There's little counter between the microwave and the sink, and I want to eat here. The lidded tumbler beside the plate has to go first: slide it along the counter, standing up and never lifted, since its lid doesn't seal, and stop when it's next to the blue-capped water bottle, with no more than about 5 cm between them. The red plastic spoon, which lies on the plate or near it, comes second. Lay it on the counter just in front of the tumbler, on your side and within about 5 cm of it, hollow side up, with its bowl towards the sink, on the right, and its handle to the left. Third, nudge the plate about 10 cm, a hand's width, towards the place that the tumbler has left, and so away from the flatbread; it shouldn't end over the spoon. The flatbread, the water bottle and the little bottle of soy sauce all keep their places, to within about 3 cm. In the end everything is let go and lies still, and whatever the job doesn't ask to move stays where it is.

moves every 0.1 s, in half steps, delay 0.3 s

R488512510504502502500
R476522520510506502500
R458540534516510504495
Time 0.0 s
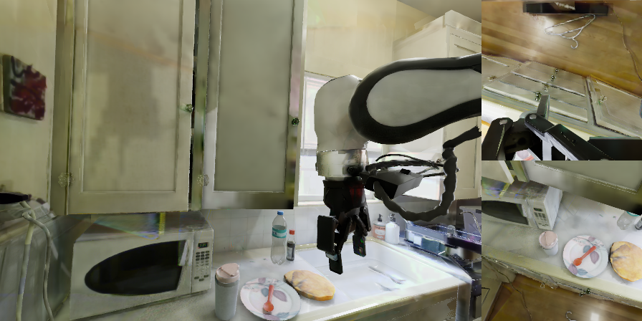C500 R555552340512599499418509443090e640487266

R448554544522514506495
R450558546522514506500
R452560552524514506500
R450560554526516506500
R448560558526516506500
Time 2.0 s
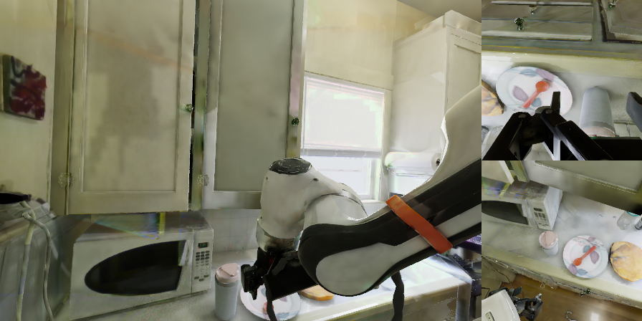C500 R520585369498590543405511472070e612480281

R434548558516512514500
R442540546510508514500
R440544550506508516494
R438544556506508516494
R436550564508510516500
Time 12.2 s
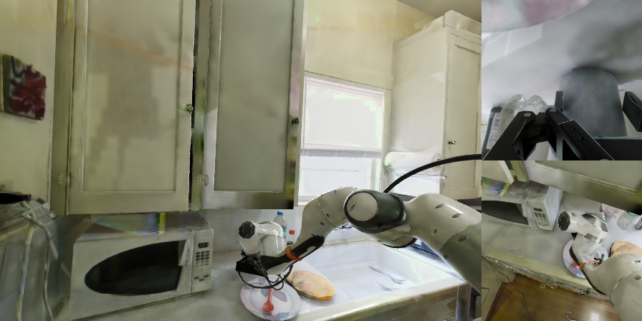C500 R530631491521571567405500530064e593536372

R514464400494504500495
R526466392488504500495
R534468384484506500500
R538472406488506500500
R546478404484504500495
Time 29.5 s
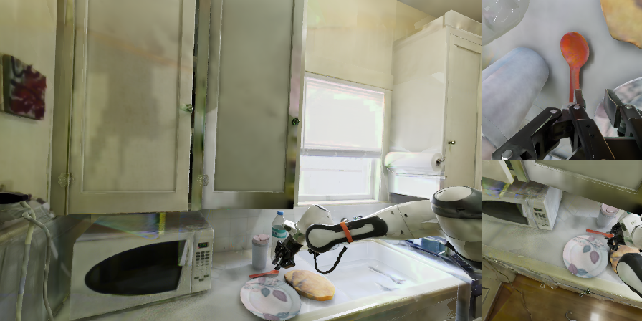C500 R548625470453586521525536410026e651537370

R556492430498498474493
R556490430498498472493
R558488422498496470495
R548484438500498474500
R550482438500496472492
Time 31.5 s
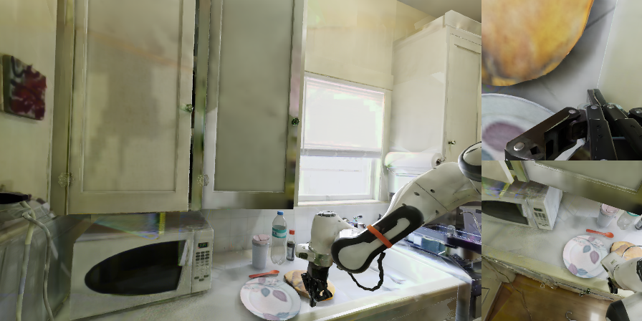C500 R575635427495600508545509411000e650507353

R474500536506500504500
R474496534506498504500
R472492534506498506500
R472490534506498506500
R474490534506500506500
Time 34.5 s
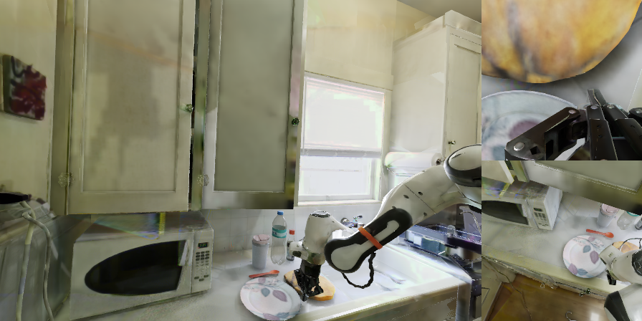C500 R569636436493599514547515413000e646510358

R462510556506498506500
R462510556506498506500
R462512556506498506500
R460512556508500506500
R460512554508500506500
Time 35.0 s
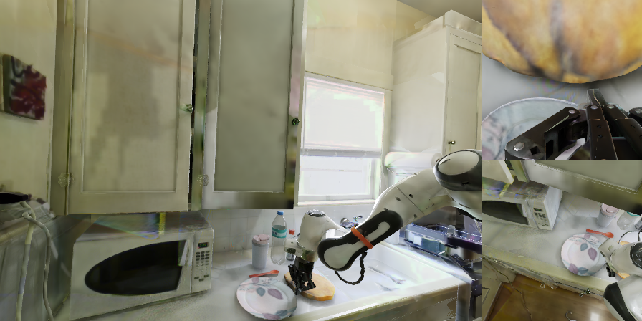C500 R565636444490598518548520414000e644513361

R460512554508500506500
R458512552506500506500
R452512540506500506500
R446514530504500504500
R442514512
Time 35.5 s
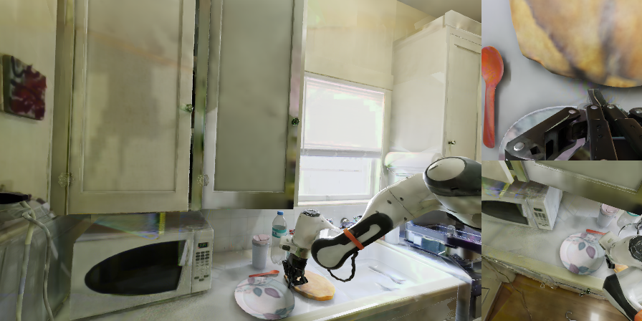C500 R559635453487596523548526416000e641518365

R440514498
R442512486
R446512482500506502500
R460512486500508500500
R466510488500508500500
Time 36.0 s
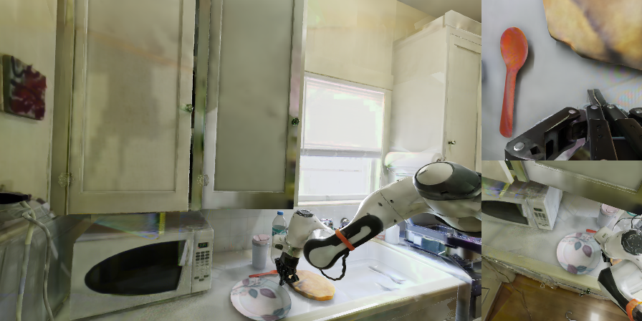C500 R551636456485596525550529418000e636520368

R470510488500508500500
R472508488500508500500
R476508490500506500500
R478506492500506500500
R480506492500508500500
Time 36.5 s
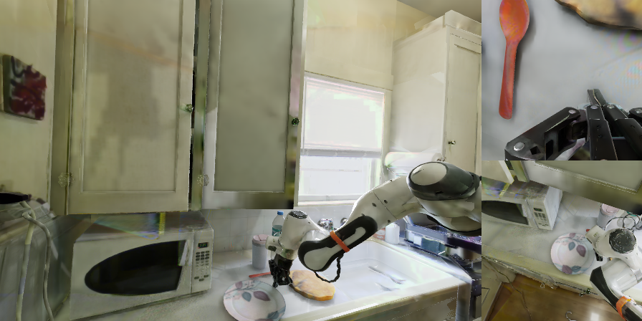C500 R544636453484596525550529418000e633521369

R480506492500508500500
R478506490502508498500
R482506492502506498500
R486506494502506498500
R492504498500508498500
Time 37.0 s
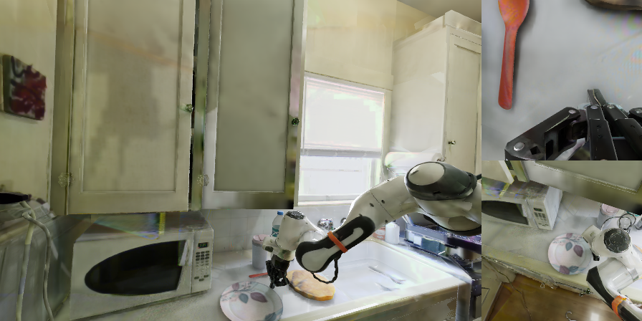C500 R541636451484596525550530418000e631521369

R498504500500508498500
R498504500500508498500
R498504500500508498500
R498502500500506498500
hold
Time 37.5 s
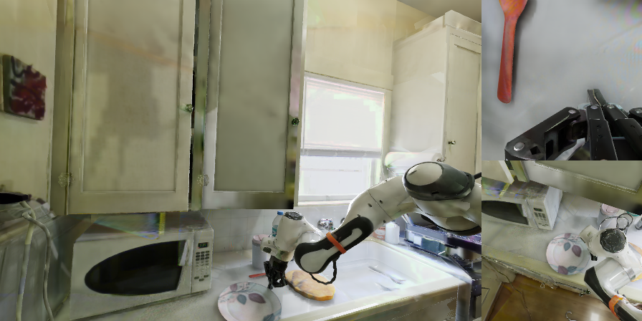C500 R539637450484595525550530418000e630521369

hold
hold
R504498498
R504500498
R504502498
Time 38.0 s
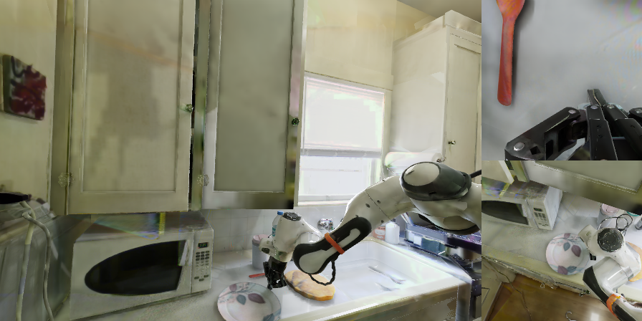C500 R538637451485596525547530417000e628521369

R504502498
R502502496
hold
hold
R512494506
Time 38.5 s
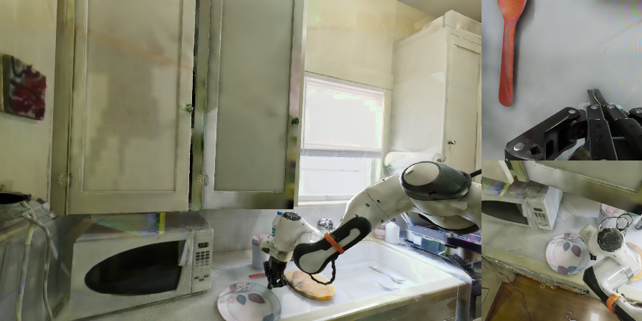C500 R538637451485596526547530417000e628520369

R524488518
R530464510
R532444502
R532422464500496500515
R534408424498496500515
R538420400498496498535
R544434392498494496526
R546448392500494496523
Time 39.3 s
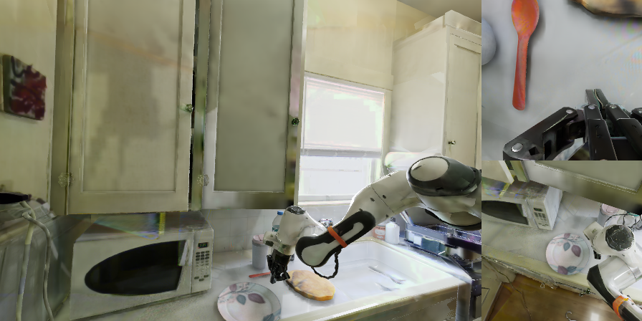C500 R542629452484595527545531416009e631516366

R534464420500496498517
R532464424500496500532
R528458424500498502524
R528452418502498502523
R524458436504496502514
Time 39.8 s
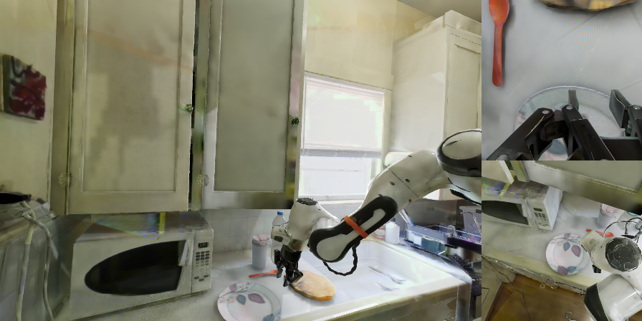C500 R548620436486596525547529416039e635501353

R524462442504494500524
R520464450504494500519
R514462456504494502515
R510462464506494502506
R508464472506494502500
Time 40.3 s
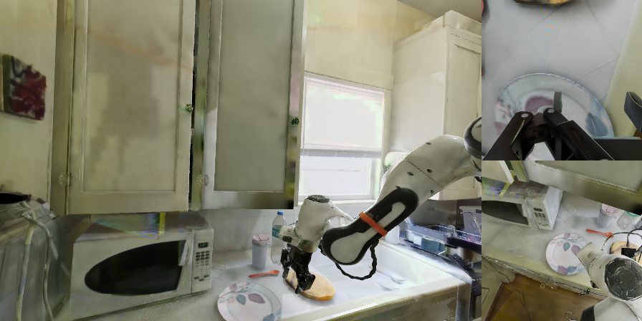C500 R553615423486596524545528415071e637493342

R502470486506494502500
R498470492506494504509
R494470496506494504509
R492466498506492506506
R490466498506492506500
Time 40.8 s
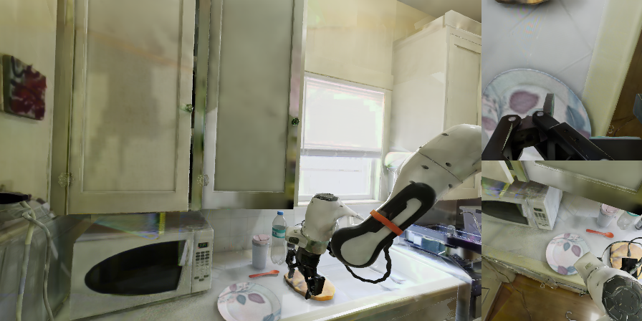C500 R556613415488596523545526415083e638488334

R490466500506494506500
R490466502506494506500
R488466506506494506500
R486468512506494506500
R484470516506494506500
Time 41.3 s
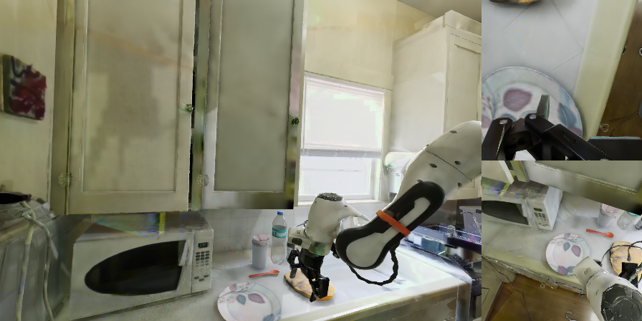C500 R558612411488596523546526415090e639487331

R482470518506494506500
R482468518506494506500
R482468518506494506500
R484472518506494506500
R490478516506496504500
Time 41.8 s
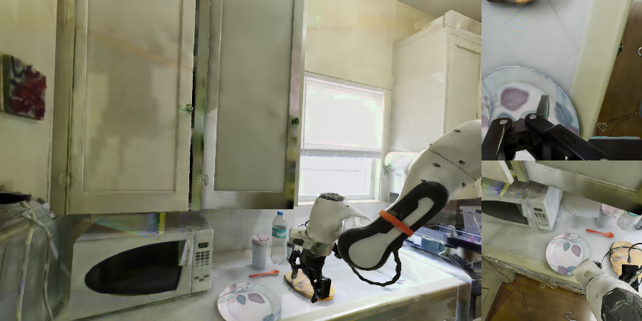C500 R558611410488596523546526415090e639487329

R494486512
R498492508
R498498504
hold
hold
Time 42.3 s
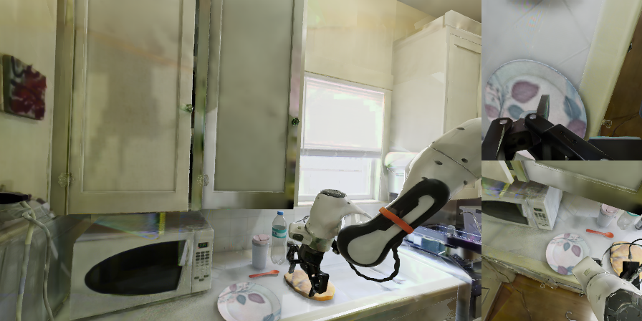C500 R556608412485595526547530417090e640486328

hold
hold
hold
hold
hold
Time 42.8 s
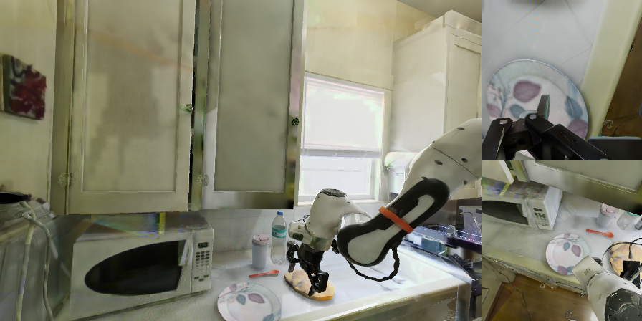C500 R556607412485595526547530417090e640486328

hold
hold
hold
hold
hold
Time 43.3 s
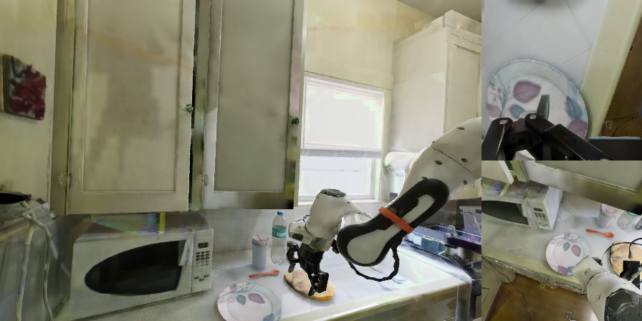C500 R556607412485595526548530417090e639486328

hold
hold
hold
hold
hold
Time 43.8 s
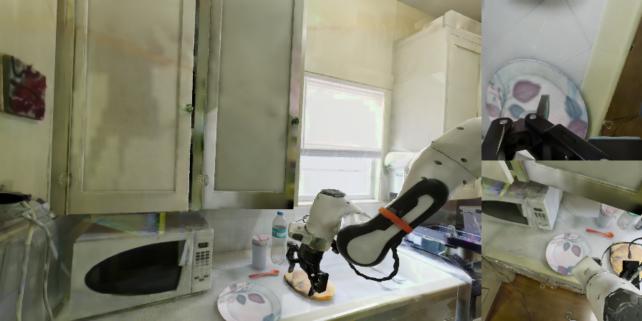C500 R556608412485595526548530417090e639486328

done
